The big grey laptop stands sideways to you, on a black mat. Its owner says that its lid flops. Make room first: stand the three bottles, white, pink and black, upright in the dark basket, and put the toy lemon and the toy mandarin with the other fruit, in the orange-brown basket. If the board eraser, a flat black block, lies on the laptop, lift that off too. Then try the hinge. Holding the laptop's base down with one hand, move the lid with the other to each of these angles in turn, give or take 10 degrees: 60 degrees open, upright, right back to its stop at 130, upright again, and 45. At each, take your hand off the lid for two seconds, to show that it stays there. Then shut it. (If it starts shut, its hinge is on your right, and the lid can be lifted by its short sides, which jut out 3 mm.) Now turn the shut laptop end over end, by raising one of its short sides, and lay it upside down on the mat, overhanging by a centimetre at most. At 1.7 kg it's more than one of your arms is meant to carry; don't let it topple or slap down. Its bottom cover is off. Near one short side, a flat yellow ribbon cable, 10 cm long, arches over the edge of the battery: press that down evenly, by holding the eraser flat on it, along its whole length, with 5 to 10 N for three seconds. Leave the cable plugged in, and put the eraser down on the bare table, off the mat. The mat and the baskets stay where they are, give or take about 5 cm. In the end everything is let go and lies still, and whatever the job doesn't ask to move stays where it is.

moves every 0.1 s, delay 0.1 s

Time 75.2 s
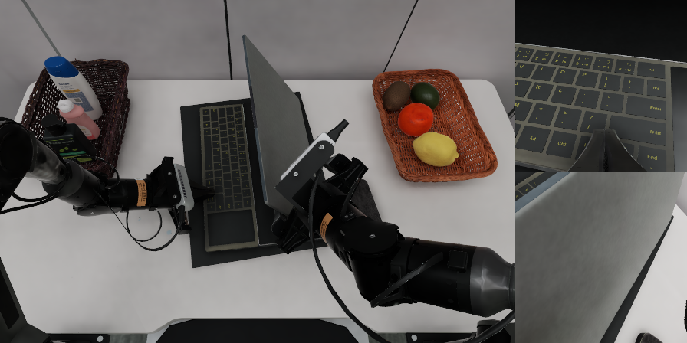C561 R517628315480568570567458561100 L478665331580555525530499405000

R495495494 L498507497
R495497493 L498507497
R496498493 L498507497
R496500493 L498507497
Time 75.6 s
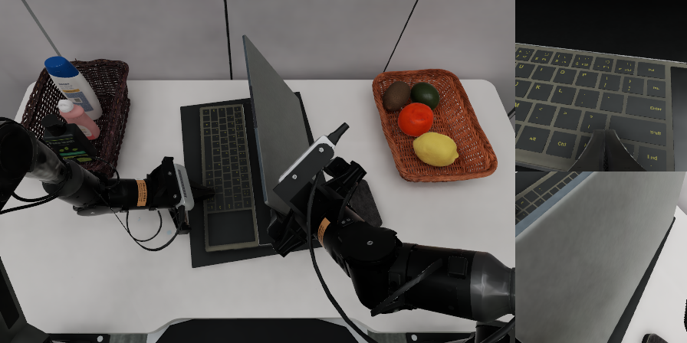C561 R515627313478567571569459560100 L478665331580555525530499405000

R496502493 L498507497
R496502494 L497507497
R498502496 L498507497
R500501498 L498507497
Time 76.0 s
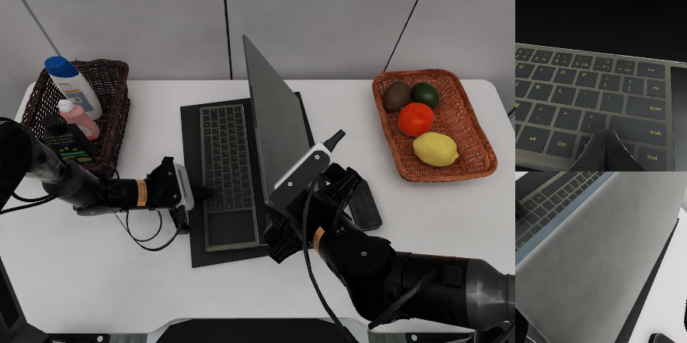C561 R514627311478567571569460560100 L478665331580555525530499405000

L498507497
L498507496
L497507497
L498507497
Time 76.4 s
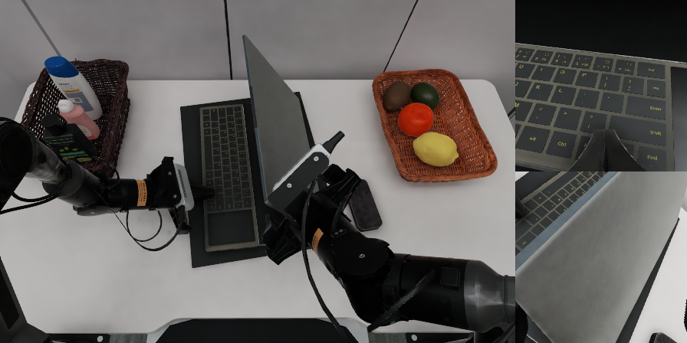C561 R513627311478567571569459559100 L478665331580555525530499405000

L498507497
L498507497
L498507497
L497507497
L497507497
L498507497
L498507497
L497507497
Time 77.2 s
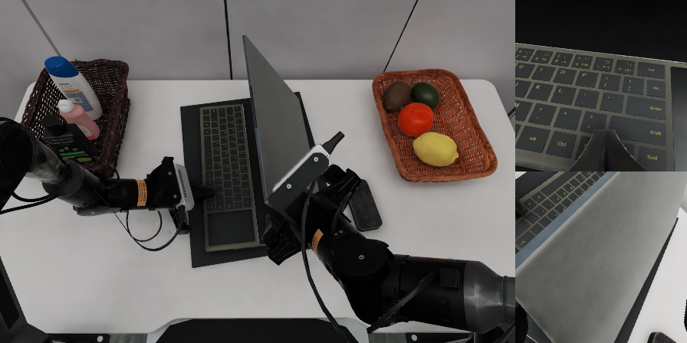C561 R514627311479567571569459559100 L478665331580555525530499405000

L497507497
L498507497
L498507497
L497507497
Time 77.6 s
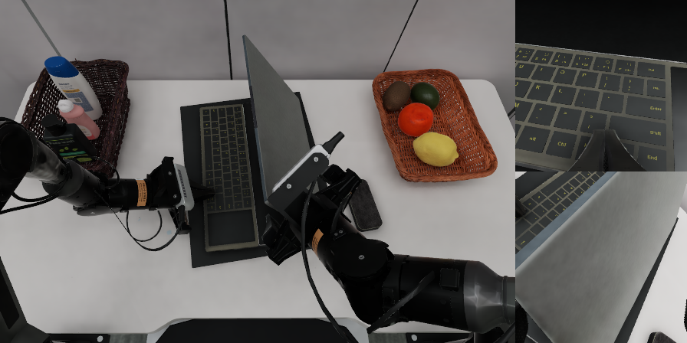C561 R514627311479567571569459559100 L478665331580555525530499405000

L498507497
L498507497
L498507496
L497507497
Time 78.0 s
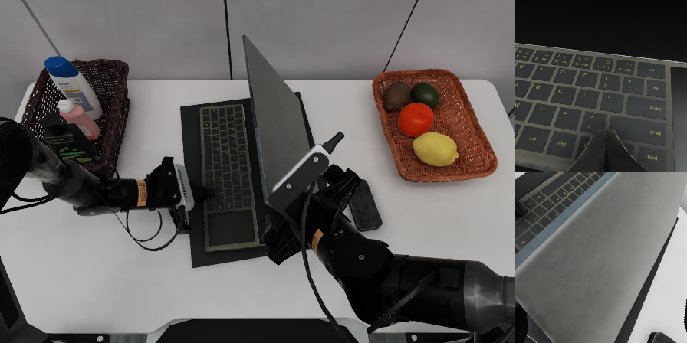C561 R514627311479567571569459559100 L478665331580555525530499405000

L497507497
L498507497
L498507497
L497507497
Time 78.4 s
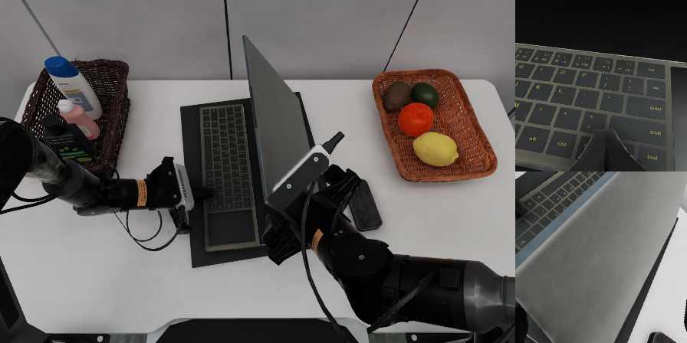C561 R514627311479567571569459559100 L478665331580555525530499405000

L498507497
L498507497
R499501509501497497500 L497507497
R499503518503495494500 L498507497
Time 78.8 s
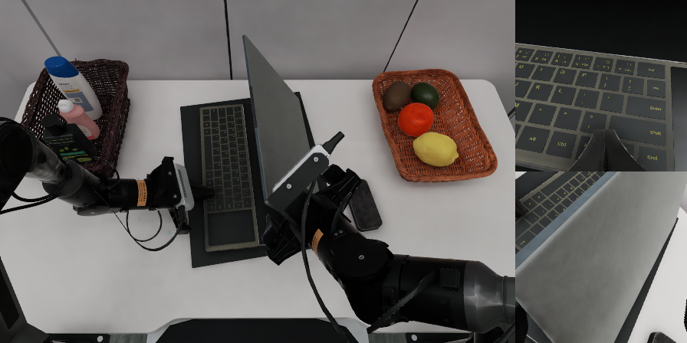C561 R514627311479567571569458559100 L478665331580555525530499405000

R508496519503498496500 L498507497
R517488516502503499500 L497507497
R527484511499508504500 L497507497
R535482507497512509500 L498507497
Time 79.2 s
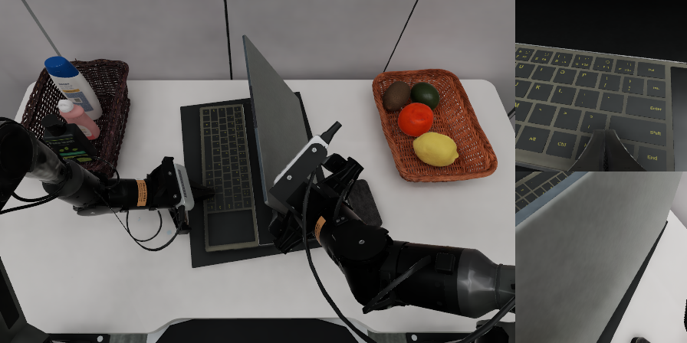C561 R517628315481567572565454560100 L478665331580555525530499405000

R543482505495516513500 L498507496
R548482504494518515500 L498507497
R549484503493518516500 L497507497
R548486501493517517500 L497507497
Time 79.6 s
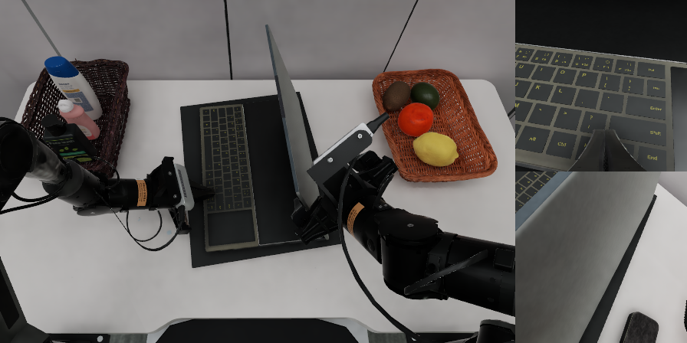C561 R528625316483570569579467553100 L478665331580555525530499405000

R534488501496512512500 L497507497
R528490501497510510500 L497507497
R526492501497509510500 L498507497
R520493501498507508500 L497507497
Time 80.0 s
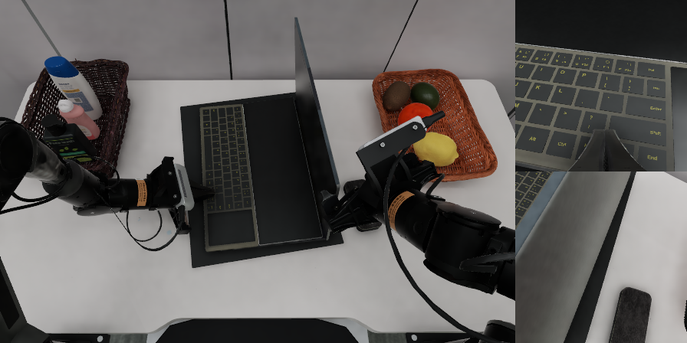C561 R538623315483573566588482543100 L478665331580555525530499405000

R510490501500504509500 L498507496
R502488501501501510500 L497507497
R497489498502500509500 L497507497
R493491495502500506500 L497507497
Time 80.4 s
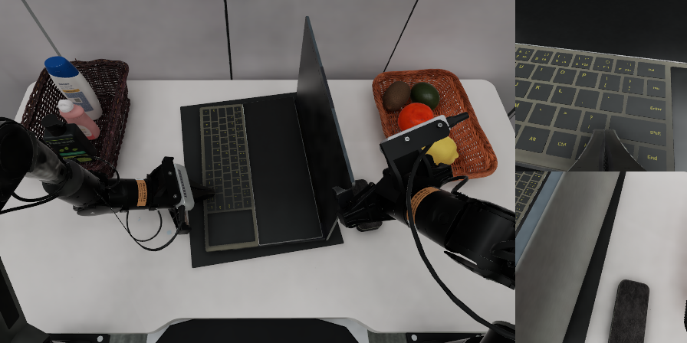C561 R542621315480573565591490539100 L478665331580555525530499405000

R491493493502500504500 L498507497
R492495492502500503500 L498507497
R494495492501500503500 L497507496
R494496493501501503500 L497507497
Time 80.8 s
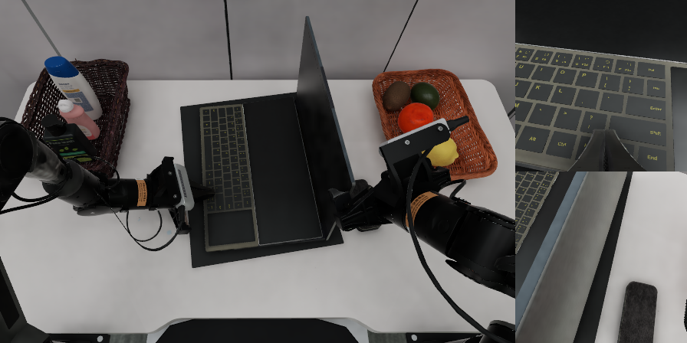C561 R539620313478572566592492539100 L478665331580555525530499405000

R494496493 L497507497
R495496494 L497507497
R497497496 L497507497
R499497498 L498507497
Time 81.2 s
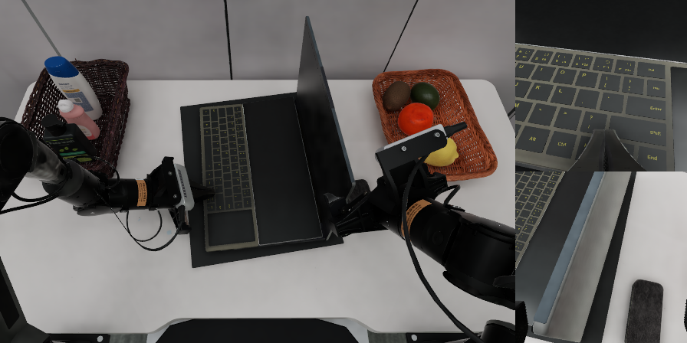C561 R538620311478571566592492539100 L478665331580555525530499405000

R500497499 L497507497
R500497499 L497507497
R500497499 L497507497
R500497499 L497507497
R499498500 L498507496
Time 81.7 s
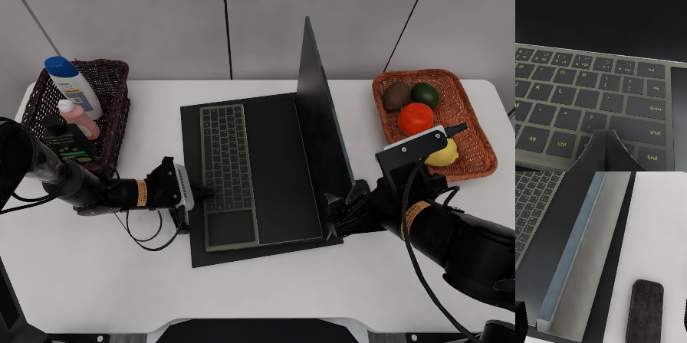C561 R538619311478571567592492538100 L478665331580555525530499405000

L497507497
L497507497
L497507497
L497507496
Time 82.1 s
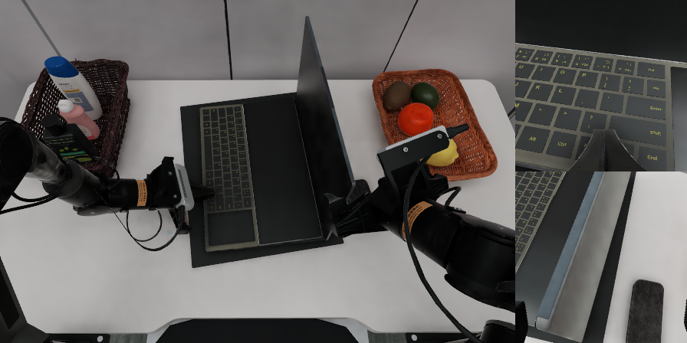C561 R538619311478571567592493538100 L478665331580555525530499405000

L497507497
L498507497
L497507496
L497507497
L497507497
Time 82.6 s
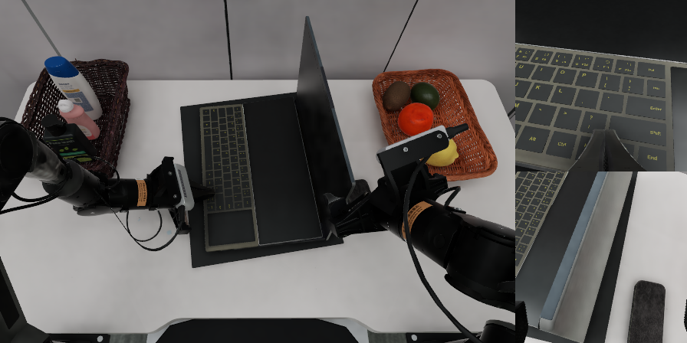C561 R537619311477571567592493538100 L478665331580555525530499405000

L497507497
L497507497
L498507497
L497507497
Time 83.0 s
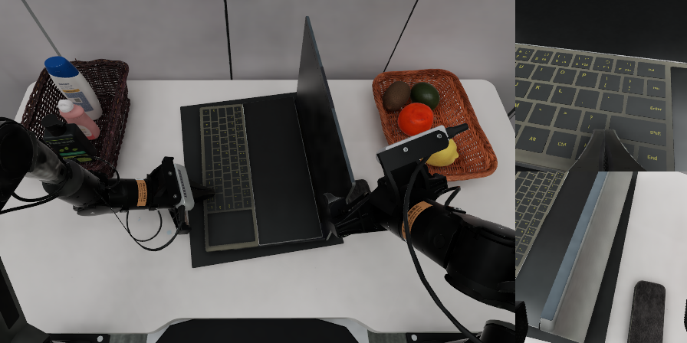C561 R537619311477571567592493538100 L478665331580555525530499405000

L497507496
L497507497
L498507497
L498507497
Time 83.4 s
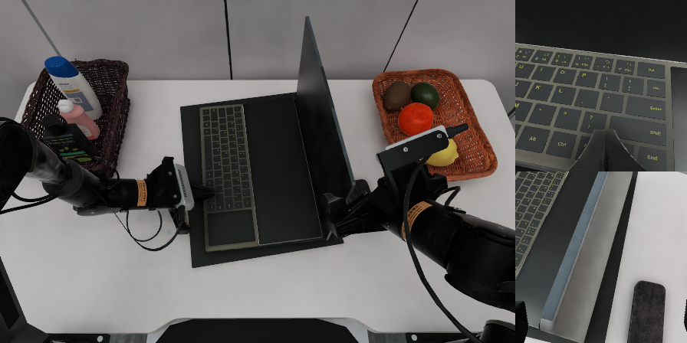C561 R537619311477571567592493538100 L478665331580555525530499405000

L497507496
L497507496
L498507497
L497507497
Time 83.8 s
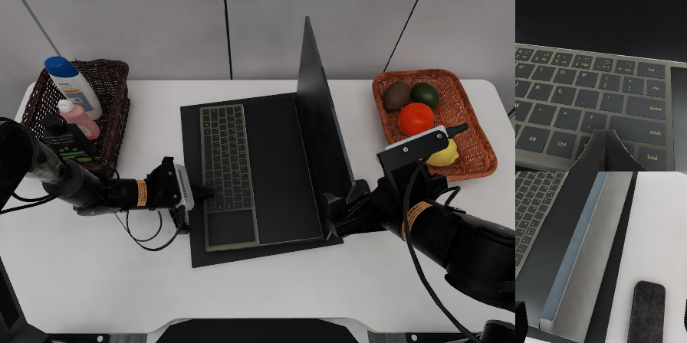C561 R537619311477571567592493538100 L478665331580555525530499405000

R503500509501499499500 L497507496
R506500519501498498500 L497507497
R517503516499500498500 L498507497
R524505509497503498500 L497507497
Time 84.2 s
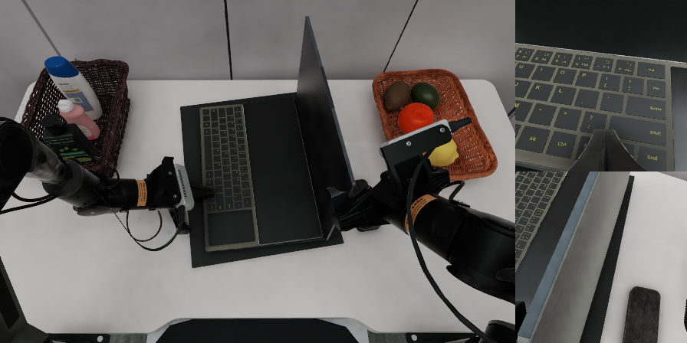C561 R539619314477570568592492539100 L478665331580555525530499405000

R531507503494507501500 L497507497
R536508500493510504500 L497507497
R543509501493513506500 L498507497
R544509502493513508500 L498507497
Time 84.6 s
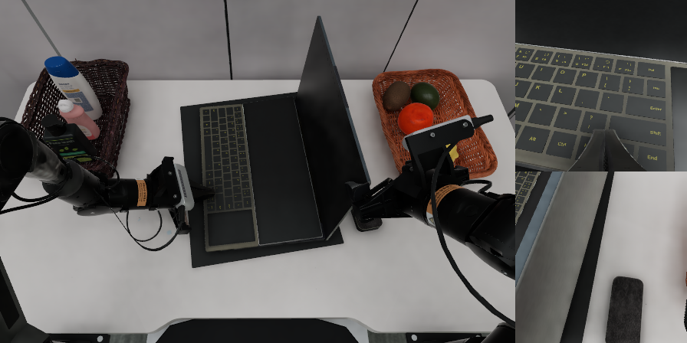C561 R549621316480573565595497532100 L478665331580555525530499405000

R542511503494514509500 L497507497
R539511504496514510500 L497507497
R537512505497514510500 L497507497
R537513506498514509500 L497507497
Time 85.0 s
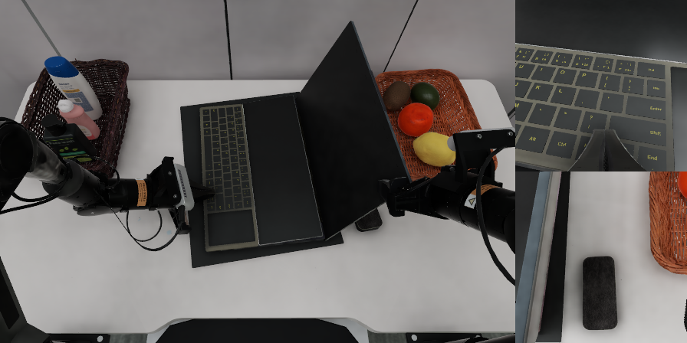C561 R563626316483577561598510515100 L478665331580555525530499405000

R533514506498513508500 L498507497
R529516505497512507500 L497507497
R519512504498508505500 L497507497
R515511504499505503500 L497507497
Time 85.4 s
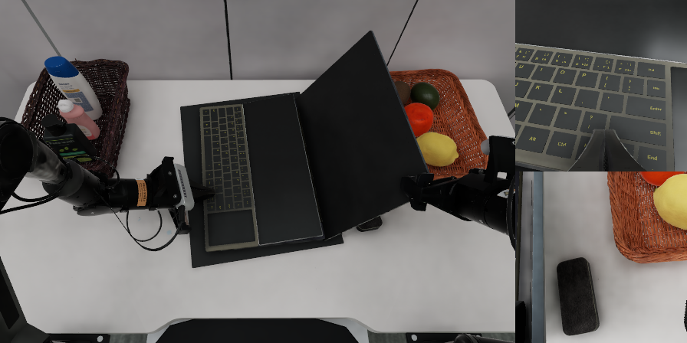C561 R573629317485577562598519500100 L478665331580555525530499405000

R513511503499503502500 L497507497
R500499502 L498507497
R486486501500501502500 L497507497
R487487501 L497507497
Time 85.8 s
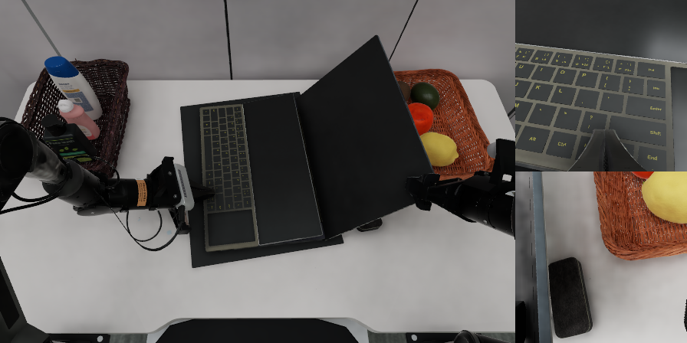C561 R574631317485578561598521497100 L478665331580555525530499405000

R493489502 L497507497
R496494502 L497507497
R497496502 L497507497
R498495502 L497507497
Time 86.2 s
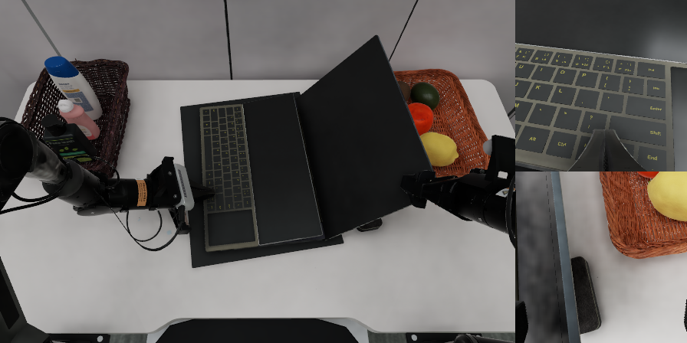C561 R573630317486578561598522495100 L478665331580555525530499405000

R498495502 L497507497
R498496502 L497507497
R499498501 L498507497
L497507496
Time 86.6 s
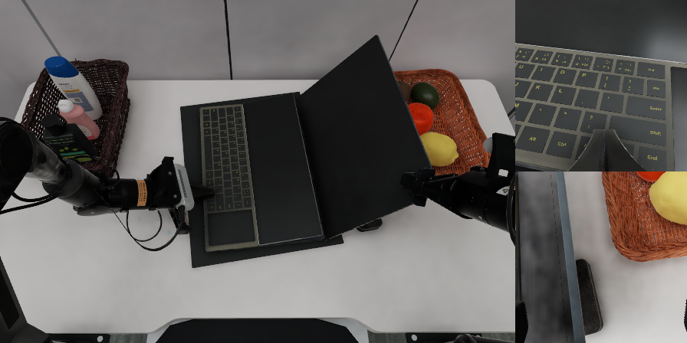C561 R572629318485578561598522496100 L478665331580555525530499405000

L497507497
L497507497
L497507497
L497507497
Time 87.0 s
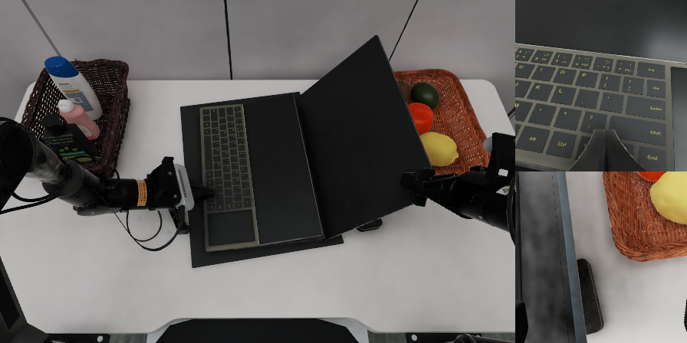C561 R572629318485578561598522496100 L478665331580555525530499405000

L497507497
L498507496
L498507497
L497507496
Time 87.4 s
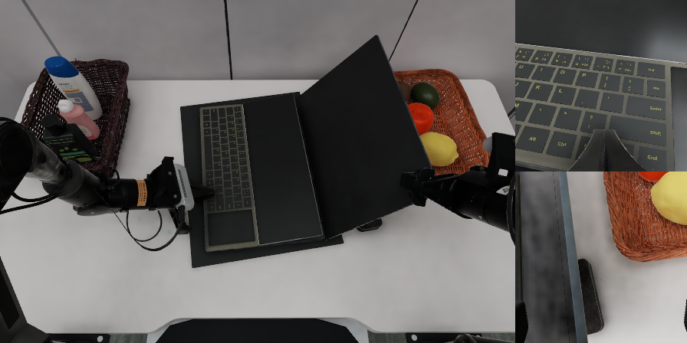C561 R572629318485578561598522496100 L478665331580555525530499405000

L497507497
L498507497
L497507496
L497507496
